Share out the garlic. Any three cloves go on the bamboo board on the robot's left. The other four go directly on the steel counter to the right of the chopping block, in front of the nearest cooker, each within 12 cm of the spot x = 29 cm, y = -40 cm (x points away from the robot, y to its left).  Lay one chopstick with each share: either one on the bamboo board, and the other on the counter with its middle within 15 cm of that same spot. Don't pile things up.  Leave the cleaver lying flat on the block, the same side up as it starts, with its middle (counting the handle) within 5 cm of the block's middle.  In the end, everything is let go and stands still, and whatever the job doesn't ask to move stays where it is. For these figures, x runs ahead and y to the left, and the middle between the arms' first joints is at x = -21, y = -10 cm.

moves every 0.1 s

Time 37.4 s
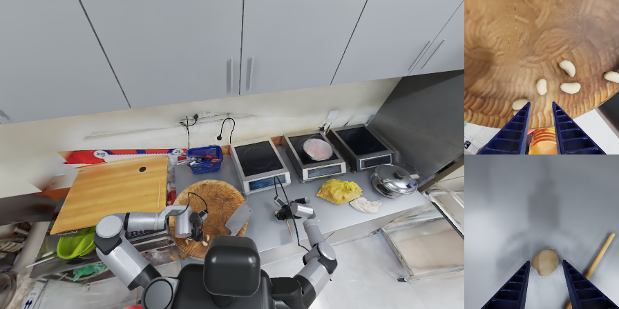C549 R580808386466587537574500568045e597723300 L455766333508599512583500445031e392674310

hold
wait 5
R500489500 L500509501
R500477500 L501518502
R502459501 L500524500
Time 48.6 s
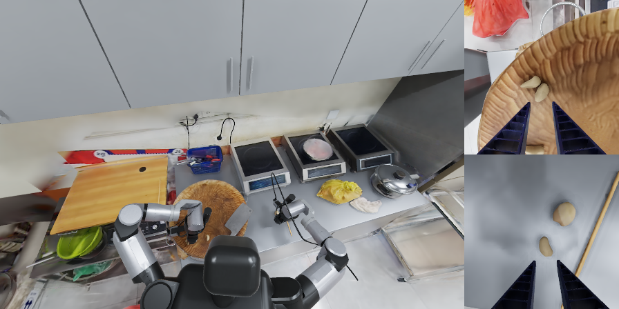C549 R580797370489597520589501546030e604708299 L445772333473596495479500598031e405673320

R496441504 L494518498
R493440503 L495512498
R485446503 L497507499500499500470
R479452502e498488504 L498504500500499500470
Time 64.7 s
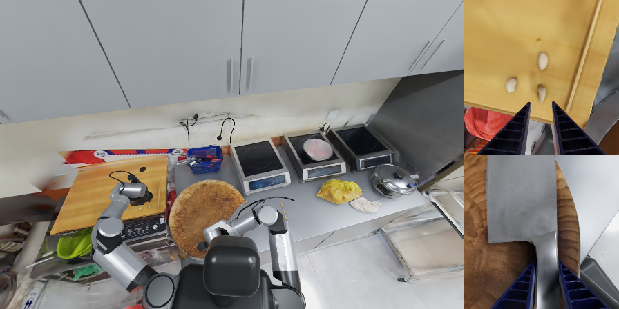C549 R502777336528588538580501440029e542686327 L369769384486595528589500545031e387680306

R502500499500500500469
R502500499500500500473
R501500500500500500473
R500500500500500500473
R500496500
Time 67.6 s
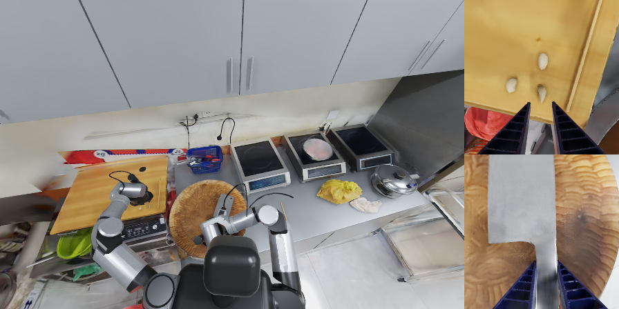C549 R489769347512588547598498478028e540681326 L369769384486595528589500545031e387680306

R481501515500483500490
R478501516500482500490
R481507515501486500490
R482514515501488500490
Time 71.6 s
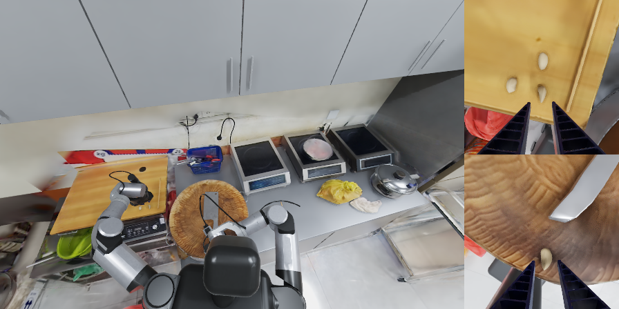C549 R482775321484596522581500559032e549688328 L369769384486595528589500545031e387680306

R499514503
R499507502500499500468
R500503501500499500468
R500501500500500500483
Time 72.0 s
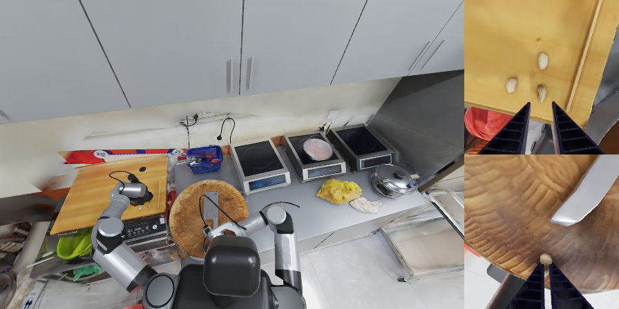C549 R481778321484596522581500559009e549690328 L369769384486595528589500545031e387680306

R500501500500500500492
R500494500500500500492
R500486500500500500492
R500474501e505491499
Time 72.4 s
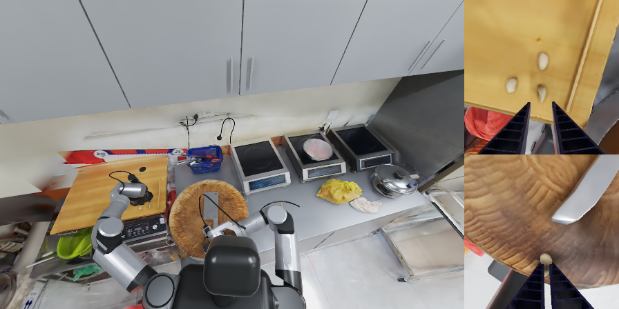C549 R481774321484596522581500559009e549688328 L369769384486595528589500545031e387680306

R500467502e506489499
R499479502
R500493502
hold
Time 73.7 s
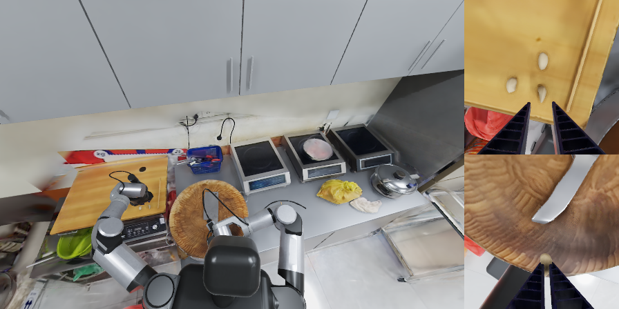C549 R486767325484596523581499559009e556686327 L369769384486595528589500545031e387680306

R549500527499502500492
R555500531499504500492
R555499531499504500492e554506479
R556499531499504500492e550507476
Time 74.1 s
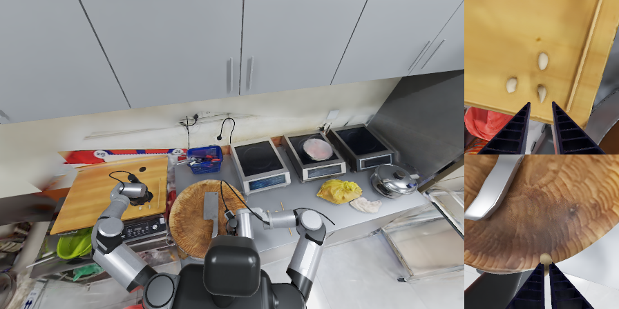C549 R511766339486596522582499557009e581686320 L369769384486595528589500545031e387680306

R556499532499505500492
R555499533499505500492
R555498534499505501492
R556500535499505501492
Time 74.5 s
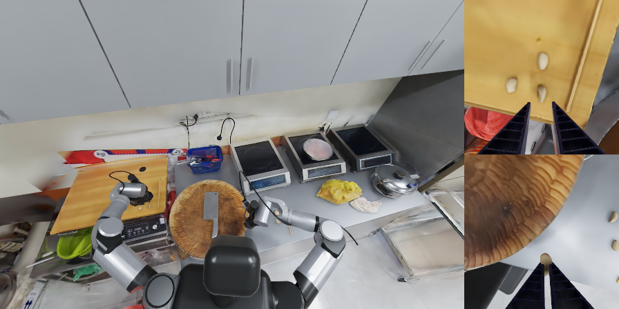C549 R534765353487597521585500553009e596686310 L369769384486595528589500545031e387680306

R557503535500505500492
R554514533500505500492e514514488
R552523532499505500492e509519492
R544539525499505500492
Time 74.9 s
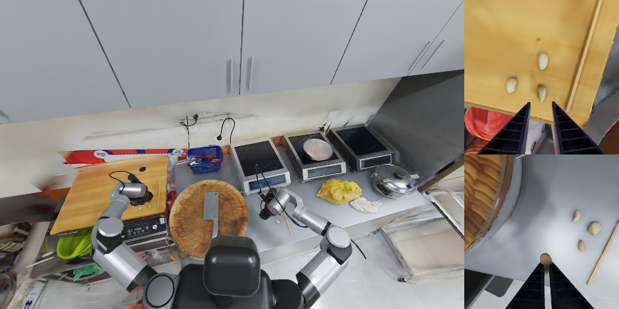C549 R556772367488597522587500549009e601691305 L369769384486595528589500545031e387680306

R535550521500504500492
R523560511
R515561507
R507554502
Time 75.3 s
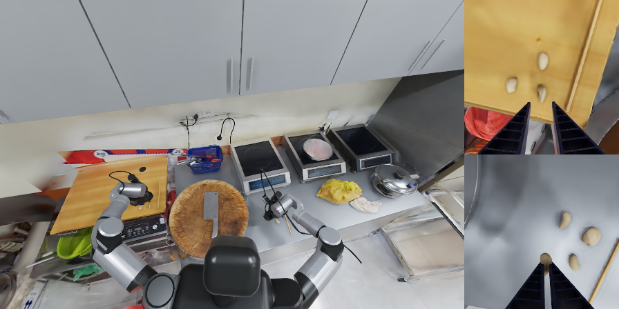C549 R563792372489597522588500547009e600700307 L369769384486595528589500545031e387680306

R506546501e492531502
R503532501e493525501
R500523500
R500510502500501500523
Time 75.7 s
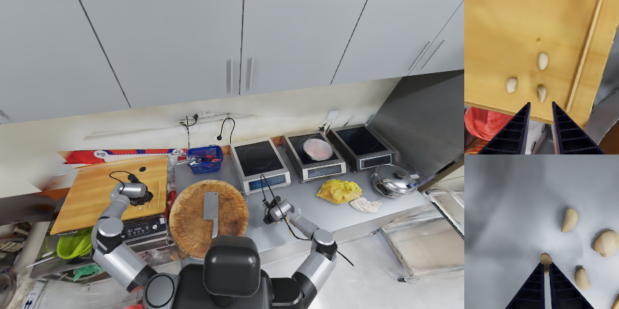C549 R565807372489597521588500547011e597709307 L369769384486595528589500545031e387680306

R500504501500501500523
R501501501500500500516
hold
hold
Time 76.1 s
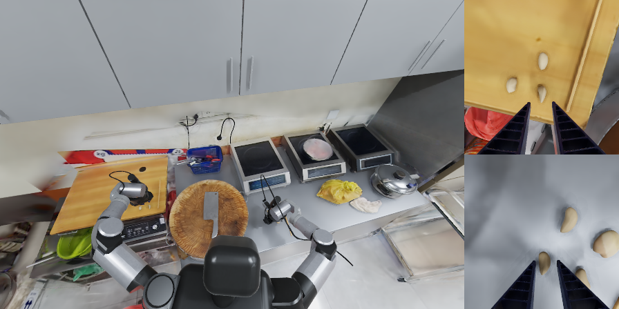C549 R565807372489597521588500547030e597710307 L369769384486595528589500545031e387680306

hold
hold
R499489500
R499478500
R500463503
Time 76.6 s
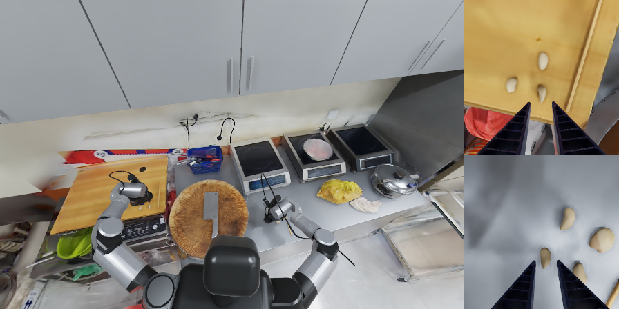C549 R565802372489597521589500546030e598707307 L369769384486595528589500545031e387680306

R500456502
R500461502
R499470501
R499485500
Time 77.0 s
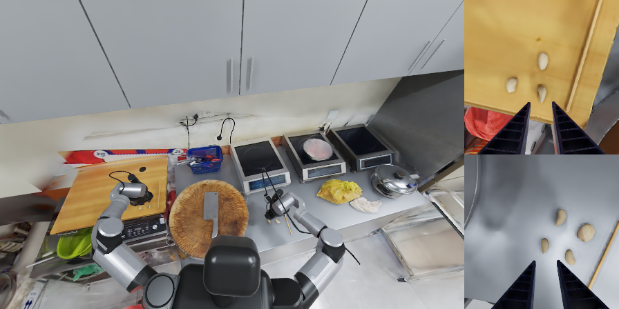C549 R565788372489597521589500547030e600700306 L369769384486595528589500545031e387680306

R500494502
hold
hold
hold
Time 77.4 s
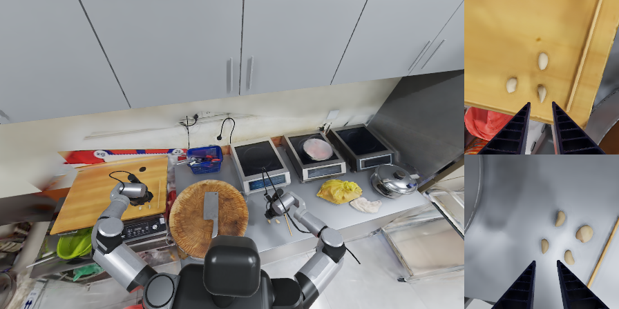C549 R565788372489597521588500547030e601700306 L369769384486595528589500545031e387680306

hold
hold
hold
hold
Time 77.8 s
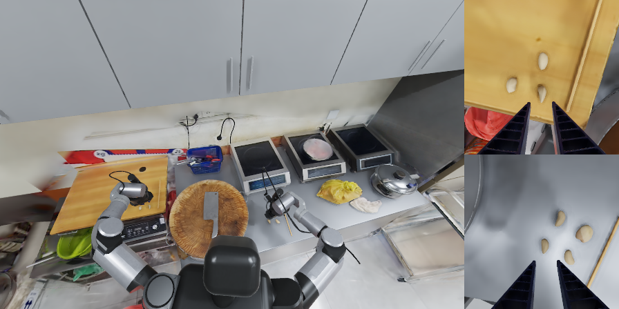C549 R565788372489597521588500547030e601700306 L369769384486595528589500545031e387680306

hold
hold
hold
hold
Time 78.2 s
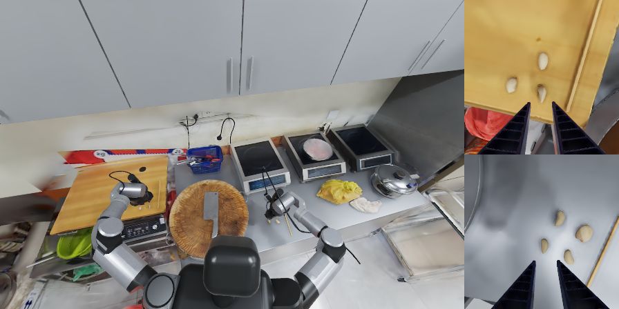C549 R565788372489597521588500547030e601700306 L369769384486595528589500545031e387680306

done
